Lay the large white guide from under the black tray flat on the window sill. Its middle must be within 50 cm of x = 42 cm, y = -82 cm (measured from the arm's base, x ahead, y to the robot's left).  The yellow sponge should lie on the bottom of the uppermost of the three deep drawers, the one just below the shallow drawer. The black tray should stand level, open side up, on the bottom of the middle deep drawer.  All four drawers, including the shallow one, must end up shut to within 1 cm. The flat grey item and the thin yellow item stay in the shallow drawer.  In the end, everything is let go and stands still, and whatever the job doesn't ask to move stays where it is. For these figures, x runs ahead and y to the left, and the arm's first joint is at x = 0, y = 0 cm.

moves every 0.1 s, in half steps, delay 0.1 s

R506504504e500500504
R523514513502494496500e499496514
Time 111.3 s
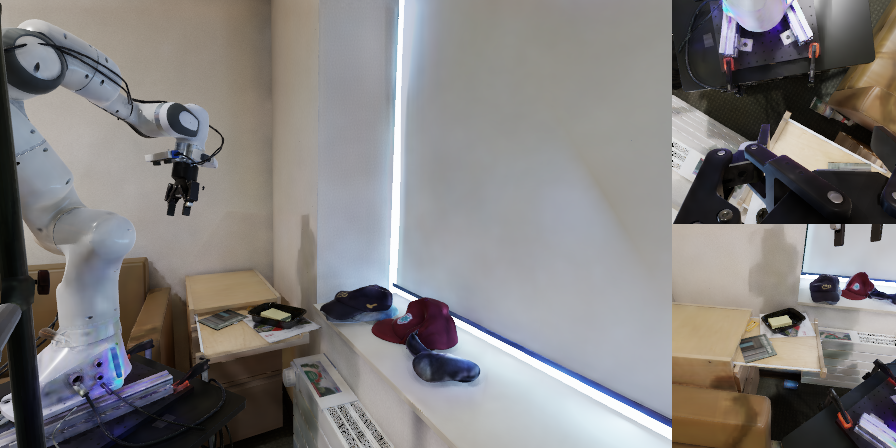C507 R378533506490596474420508559086e348454412

R547530525504486492500e500492528
R580552542505474486500e501490548
R613572552505464482500e502486570
R637588559503452480500e507484588
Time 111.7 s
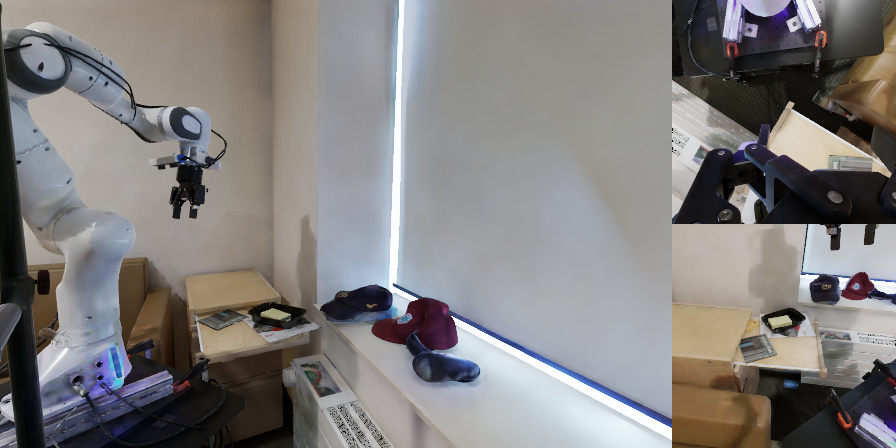C507 R385538511497597476415510552086e349453416

R654602564501442478500e516484603
R660612567499430480500e528486611
R660620569497420482500e542490616
R650626572495410486500e558494613
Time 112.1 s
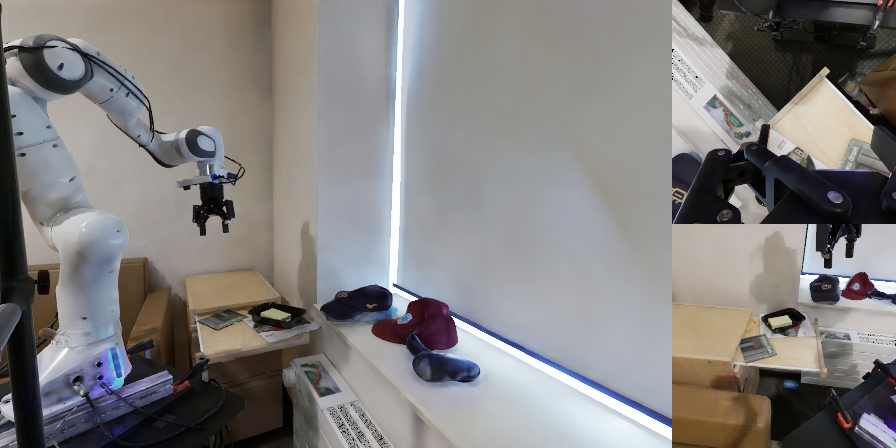C507 R405551519512597479406518529086e351451428

R636632573495402490500e572500608
R616634574498396494500e586506599
R592632575500392500500e595512587
R564626577504392504500e602516575
